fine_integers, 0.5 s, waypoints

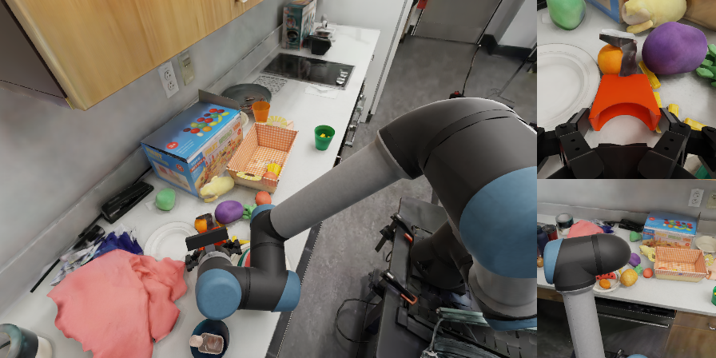R 612 242 31, 48 -52 -71, -74 -68 0, 75. Camera 342 486 685, 26 -62 -74, -92 -39 0
61214,24152,3121,24230,-10639,10077,7474

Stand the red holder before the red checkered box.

60740,24551,4124,24230,-10609,10027,3189
